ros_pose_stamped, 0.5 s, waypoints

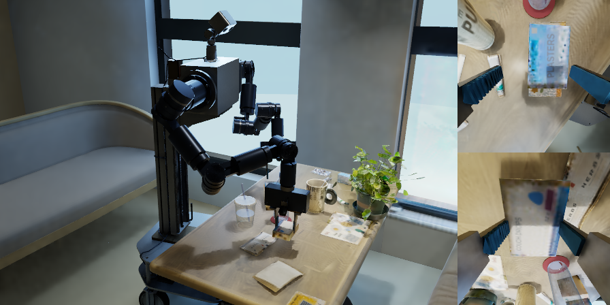R 505 -363 74, 0 0 -100, -99 12 0, 63. L 391 2 119, 13 -32 -94, -93 -36 0, 92. Base. Camera 775 -1793 899, -31 89 -34, 94 33 0
right_pose: {position: {x: 0.5050, y: -0.3627, z: 0.0736}, orientation: {x: -0.663, y: 0.749, z: -0.003, w: 0.000}}
right_gripper: {position: 0.0633}
left_pose: {position: {x: 0.3907, y: 0.0019, z: 0.1193}, orientation: {x: 0.813, y: -0.555, z: 0.146, w: 0.097}}
left_gripper: {position: 0.0920}
base: {forward: 0.0000, left: 0.0000, turn_left: 0.000}

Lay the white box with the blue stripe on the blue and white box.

right_pose: {position: {x: 0.5544, y: -0.2164, z: 0.1756}, orientation: {x: -0.723, y: 0.691, z: -0.001, w: -0.002}}
right_gripper: {position: 0.0597}
left_pose: {position: {x: 0.4520, y: 0.1695, z: 0.1161}, orientation: {x: 0.903, y: -0.401, z: 0.141, w: 0.068}}
left_gripper: {position: 0.0907}
base: {forward: 0.0000, left: 0.0000, turn_left: 0.001}
